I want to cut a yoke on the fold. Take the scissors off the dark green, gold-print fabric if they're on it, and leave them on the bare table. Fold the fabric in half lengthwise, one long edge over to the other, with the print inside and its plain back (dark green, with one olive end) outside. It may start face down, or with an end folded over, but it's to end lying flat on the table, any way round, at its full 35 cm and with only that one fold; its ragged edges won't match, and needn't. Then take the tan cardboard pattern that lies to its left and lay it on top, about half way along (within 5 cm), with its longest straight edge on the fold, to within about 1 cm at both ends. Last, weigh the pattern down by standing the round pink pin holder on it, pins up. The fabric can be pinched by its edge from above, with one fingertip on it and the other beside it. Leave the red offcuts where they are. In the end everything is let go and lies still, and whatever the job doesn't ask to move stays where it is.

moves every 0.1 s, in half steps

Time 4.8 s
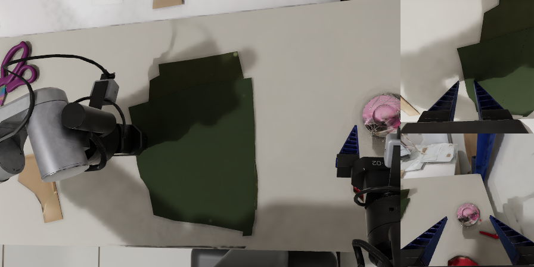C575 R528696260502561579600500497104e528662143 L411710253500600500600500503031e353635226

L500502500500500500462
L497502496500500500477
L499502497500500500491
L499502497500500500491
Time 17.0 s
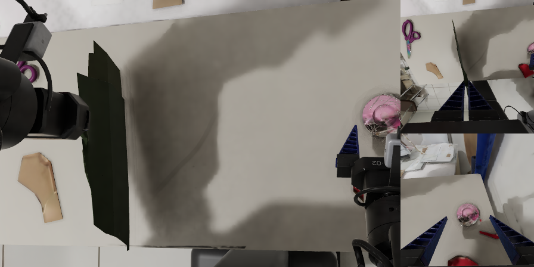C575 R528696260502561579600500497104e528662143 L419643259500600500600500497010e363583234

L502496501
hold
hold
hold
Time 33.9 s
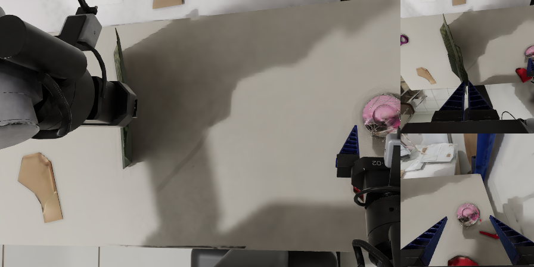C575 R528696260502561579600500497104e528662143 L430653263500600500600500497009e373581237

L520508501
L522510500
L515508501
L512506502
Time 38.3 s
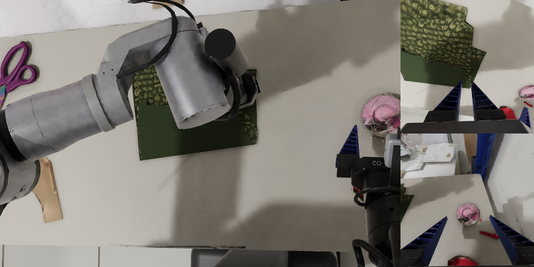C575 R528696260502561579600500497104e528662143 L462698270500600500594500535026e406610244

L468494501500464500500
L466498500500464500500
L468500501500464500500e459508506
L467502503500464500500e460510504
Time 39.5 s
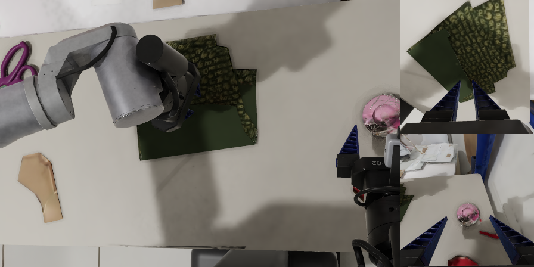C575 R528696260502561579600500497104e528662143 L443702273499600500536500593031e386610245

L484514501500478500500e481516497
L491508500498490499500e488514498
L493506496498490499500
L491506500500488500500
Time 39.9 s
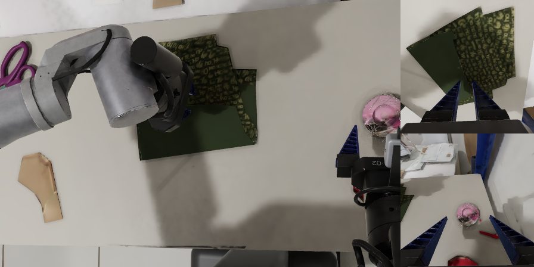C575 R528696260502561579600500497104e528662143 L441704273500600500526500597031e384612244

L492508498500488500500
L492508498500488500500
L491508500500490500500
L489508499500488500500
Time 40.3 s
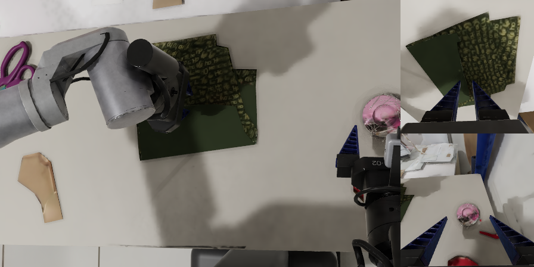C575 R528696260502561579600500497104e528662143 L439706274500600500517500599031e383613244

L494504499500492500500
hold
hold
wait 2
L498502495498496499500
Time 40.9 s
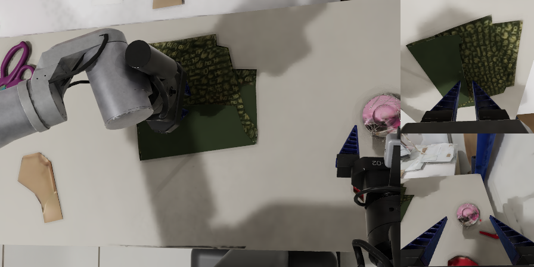C575 R528696260502561579600500497104e528662143 L438706273500600500514500599031e382613244

L496504491498492499500
L497504492500494500500
L497504492500494500500
L497506489500490500500
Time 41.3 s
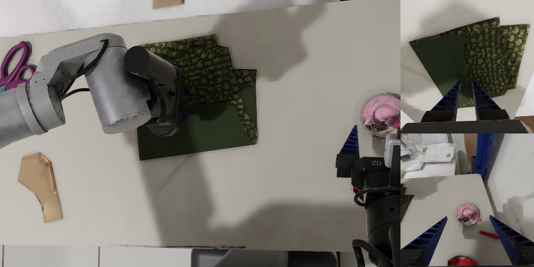C575 R528696260502561579600500497104e528662143 L438707272500600500508500600031e381613244

L496506491500492500500
L496504491500494500500
L495504493500490500500
L496504491499492502500
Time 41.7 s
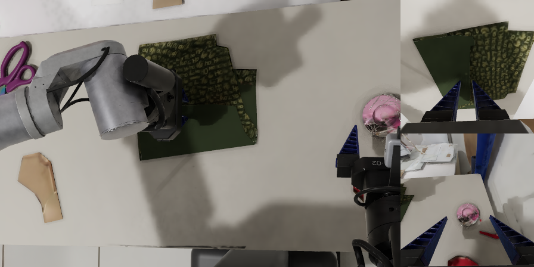C575 R528696260502561579600500497104e528662143 L437708270500600500502500600031e379613244

L498506495
L498508499
L498510499
L498510499
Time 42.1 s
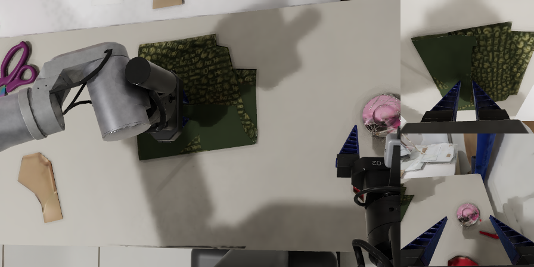C575 R528696260502561579600500497104e528662143 L437709270500600500500500600031e380614244

L500500500
L500500500
hold
hold
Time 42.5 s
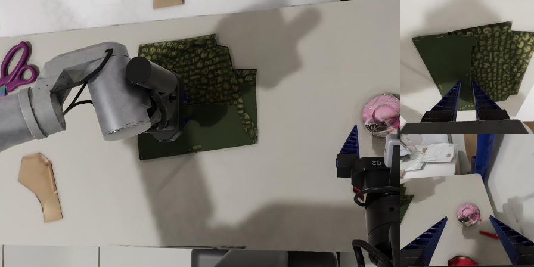C575 R528696260502561579600500497104e528662143 L437709270500600500500500600031e380614244

L498502499500500500469
L498500499500500500469
L499502497500500500481
L498504495500500500492
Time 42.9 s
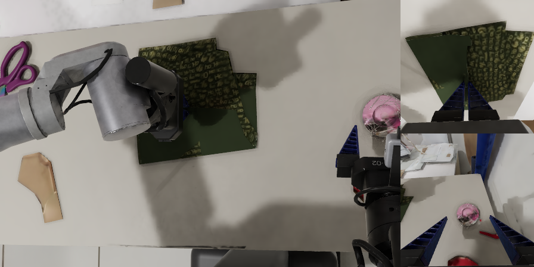C575 R528696260502561579600500497104e528662143 L437709270500600501500499600009e380614244

L497502496500500500492
L499502497497500501492
hold
hold
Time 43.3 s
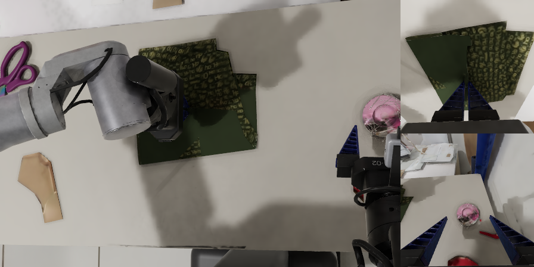C575 R528696260502561579600500497104e528662143 L437709270500600500500500600009e380614244

hold
hold
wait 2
L500478496502500505492
L500454491503500508492
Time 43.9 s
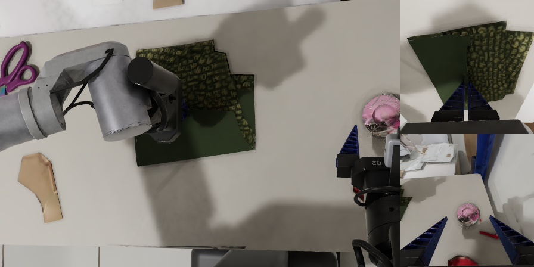C575 R528696260502561579600500497104e528662143 L437706269497600500500500600009e381612244

L506418485502498510492
L505396482503494513492
L512396464503490511492
L512406441503486508492e504456497
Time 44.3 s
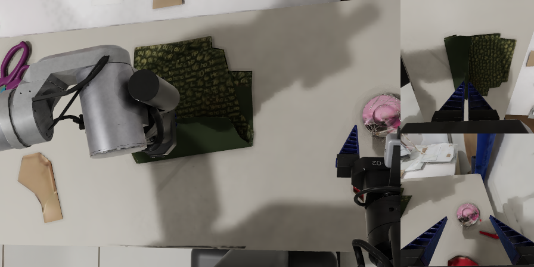C575 R528696260502561579600500497104e528662143 L437690264489599499494500600009e383602244

L512446434503490504492e499480497
L514480433504492502492
L510494438502494501492
L511508440503496499492
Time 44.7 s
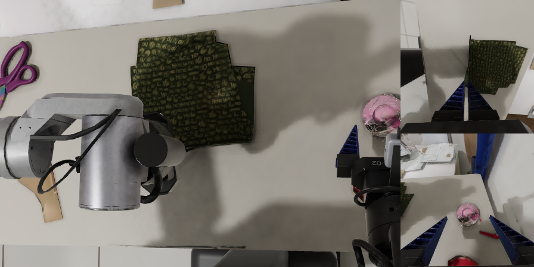C575 R528696260502561579600500497104e528662143 L439684248486599499484499599009e383599244

L511524440502494496492
L509530439
L510532442502496496492
L510538442501494494492e504538502
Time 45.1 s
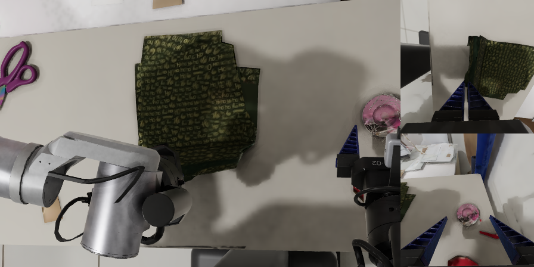C575 R528696260502561579600500497104e528662143 L441689238488599500480498598009e384601244

L510538442499494493492e501542503
L510544446500494491492
L508552454501496489492
L504546462499498493492
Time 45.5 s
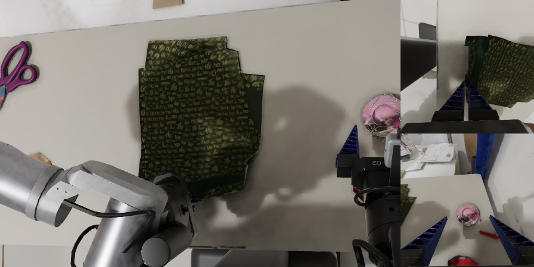C575 R528696260502561579600500497104e528662143 L442700226494600500475499597009e384611244

L504540471501498494492
L507540479503498490492
L503522486499500493514e487528495
L501502494498500499512e492514498
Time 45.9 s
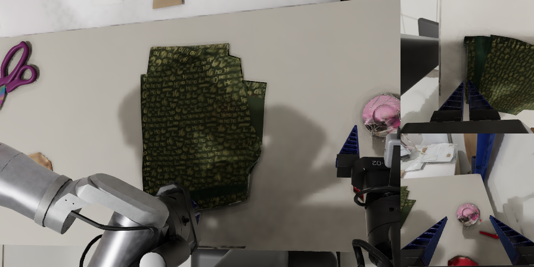C575 R528696260502561579600500497104e528662143 L443707222498600500474500597012e383617244

L503482504501500498511
L504470505
L513466518501518498500
L522470532503534499500
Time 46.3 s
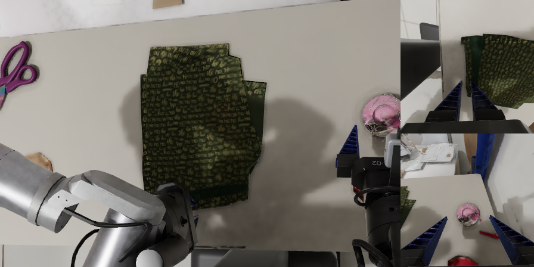C575 R528696260502561579600500497104e528662143 L443702223498600499480501598022e382614244

L526476541504534497500
L528482537501536498500
L527486539501536498505e511500501
L527488539501534498505e509504500
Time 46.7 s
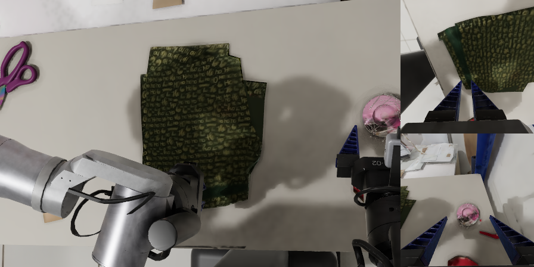C575 R528696260502561579600500497104e528662143 L448699230498600500509500600024e384611245

L524492537501534498500
L525492538501536498500
L527494539501536498500
L529496540501534498500
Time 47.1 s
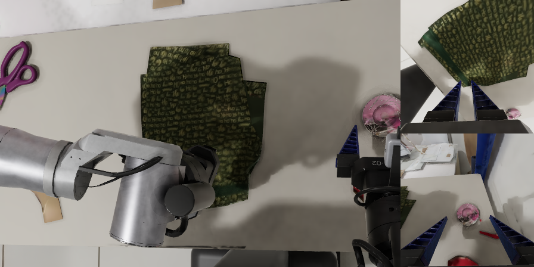C575 R528696260502561579600500497104e528662143 L453698238498600500540501592027e388611245

L527496539501534498500
L527496539501534498500
L524498540501534498505
L524500540501534498505e521514499
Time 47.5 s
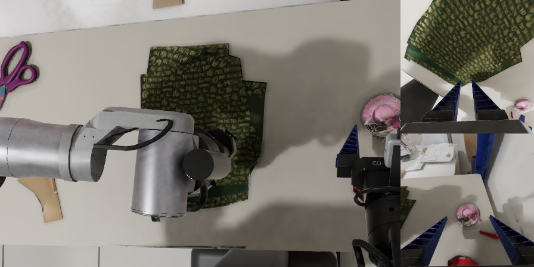C575 R528696260502561579600500497104e528662143 L457698245499600500563501577030e393612245

L525502538501534498500e523516499
L525504535501534498500
L522506536501536498500
L522508536503536499500
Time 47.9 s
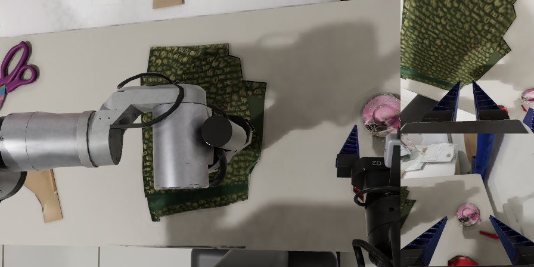C575 R528696260502561579600500497104e528662143 L462700252499600500583501556031e398615244

L522510536503534499500
L521514533500534500500
L519516532500530500500
L515514528501526498500
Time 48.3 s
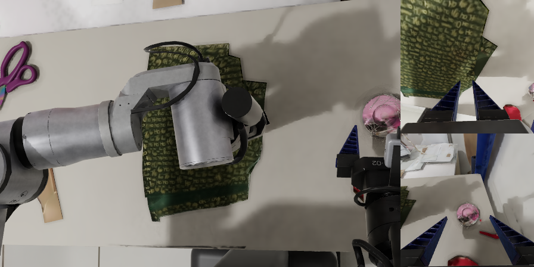C575 R528696260502561579600500497104e528662143 L466703258499600500594501533031e405617243

L511510522501520498500
L507506513501510498500
L508504511501508498500
L508506511502512501500
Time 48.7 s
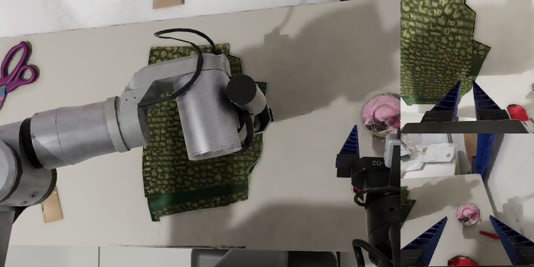C575 R528696260502561579600500497104e528662143 L467705260500600500597500523031e407618243

L508506511502510501500
L508504511501510498500
L507502513501510498500
L508504511500508500500
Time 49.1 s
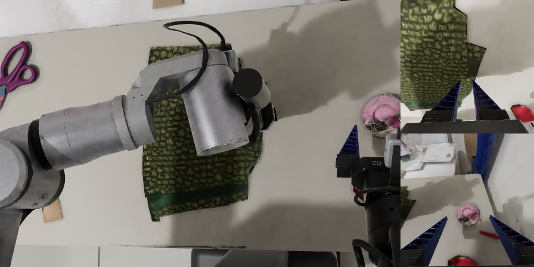C575 R528696260502561579600500497104e528662143 L468707262500600500599500516031e410619242

L506504510500508500500
L503500506
L503498504
hold
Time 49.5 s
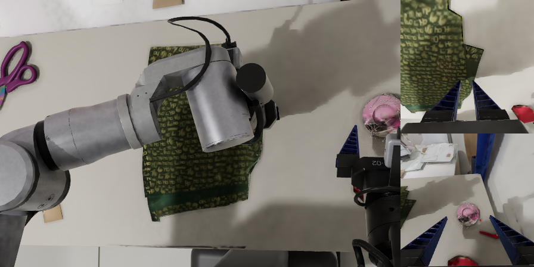C575 R528696260502561579600500497104e528662143 L469707263500600500599500513031e411620241

hold
hold
hold
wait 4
L503502499500504500500
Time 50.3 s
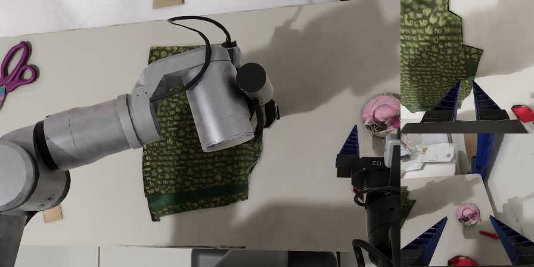C575 R528696260502561579600500497104e528662143 L469707263500600500599500512031e412619241

L506504497500506500500
L508506497500506500500
L508506497500508500500
L508508497500508500500
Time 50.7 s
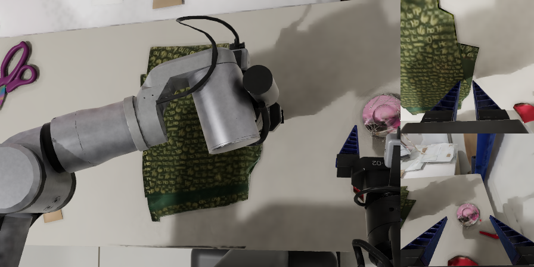C575 R528696260502561579600500497104e528662143 L471708262500600500600500507031e414620241

L508508497502508501500
L504508500
L502508501
L499510502
